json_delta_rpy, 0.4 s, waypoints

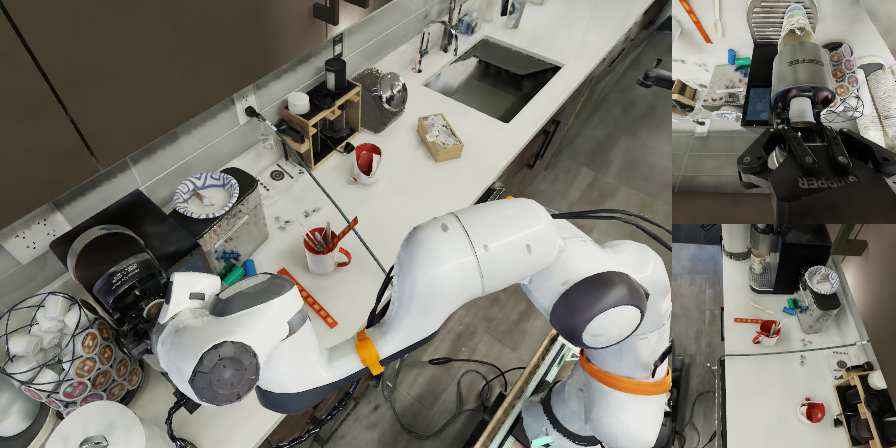R 634 502 340, 76 1 -65, -2 100 0, 44. Camera 187 525 999, 43 -44 -79, -72 -69 -1

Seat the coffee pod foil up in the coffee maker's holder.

{"arm": {"position": {"x": 4.7, "y": 2.9, "z": -30.7}, "rotation": {"roll": 0.1, "pitch": -0.3, "yaw": 0.6}, "grip": 0.04}}
